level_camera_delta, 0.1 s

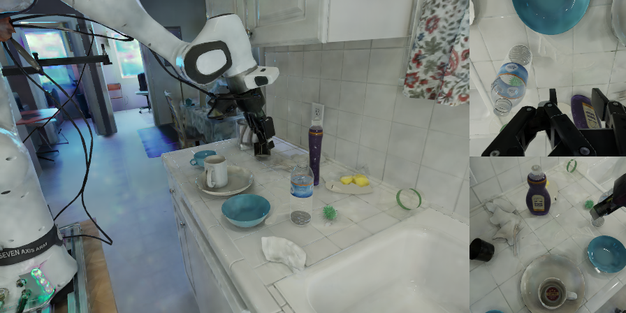R 74 261 716, 30 95 9, -35 2 94, 47. Camera 482, -3 38 92, 100 7 0

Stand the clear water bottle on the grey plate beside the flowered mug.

R522492480501497505499
